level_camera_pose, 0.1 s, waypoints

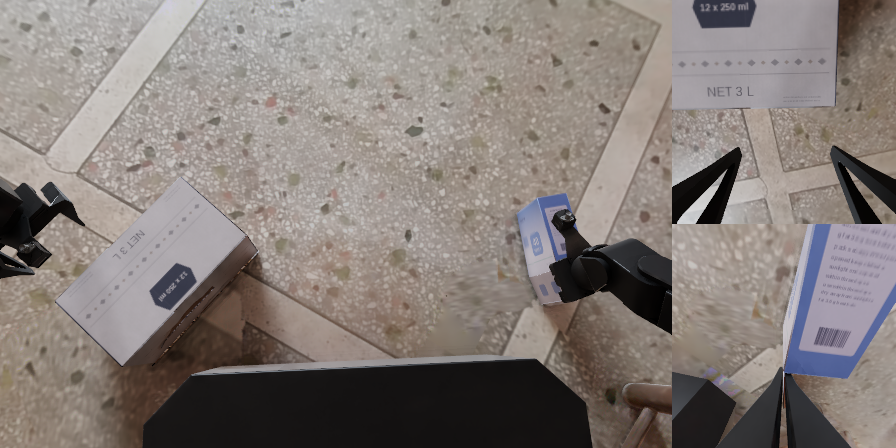R 427 842 107, -1 100 -2, 94 2 33, 2. L -413 754 147, 26 94 -22, -65 0 -76, 99. Camera 950, 3 97 24, 100 -4 0
R607710277499600498594502533002 L397689287526594478435500424099

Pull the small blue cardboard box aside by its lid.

R612710277500600499594501533000 L397689287527594478435501424099
